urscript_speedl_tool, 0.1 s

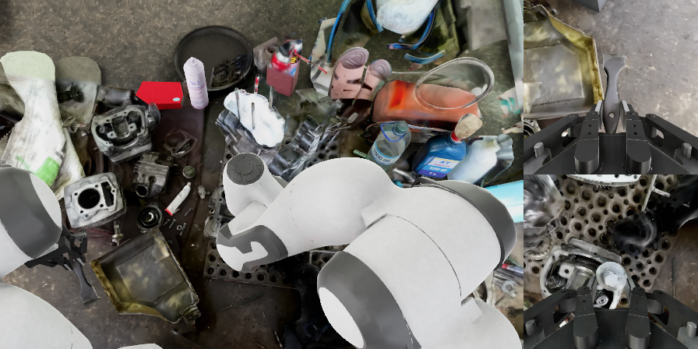R -15 1030 315, 0 100 0, 23 0 -97, 37. L -444 1061 218, 15 94 -30, -90 1 -43, 23. Camera 1182, 2 92 40, 100 -2 0

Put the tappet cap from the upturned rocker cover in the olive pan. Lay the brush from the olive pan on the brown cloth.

speedl(in_tool([-0.263, 0.012, -0.001, -0.04, 0.00, -0.17]), a=5) # right
rq_move(255) # right
speedl(in_tool([-0.080, 0.082, 0.207, 0.02, 0.38, -0.09]), a=5) # left
rq_move(255) # left
